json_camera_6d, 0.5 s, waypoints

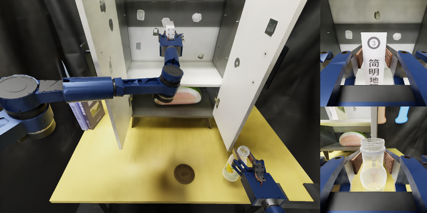R 309 176 580, 3 -52 86, 100 1 -2, 39. L 44 -323 676, 3 -69 72, 100 1 -2, 34. Base. Camera 730, 0 -77 -64
{"right": {"position": [0.309, 0.176, 0.580], "rotation": [-0.004, -0.855, -0.518, 1.000, 0.010, -0.025], "gripper": 0.039}, "left": {"position": [0.044, -0.323, 0.676], "rotation": [-0.005, -0.722, -0.692, 1.000, 0.014, -0.022], "gripper": 0.034}, "base": [0.000, 0.000, 0.000]}

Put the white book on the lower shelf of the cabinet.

{"right": {"position": [0.309, 0.176, 0.580], "rotation": [-0.002, -0.850, -0.527, 1.000, 0.007, -0.014], "gripper": 0.033}, "left": {"position": [0.044, -0.323, 0.676], "rotation": [-0.005, -0.723, -0.690, 1.000, 0.014, -0.022], "gripper": 0.055}, "base": [0.000, 0.000, 0.000]}
